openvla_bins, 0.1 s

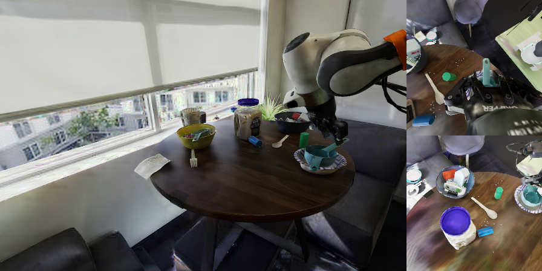R 420 9 663, 56 70 45, 23 39 -89, 50. Camera 374, -7 -93 -37

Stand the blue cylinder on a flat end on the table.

123 119 128 134 134 141 145
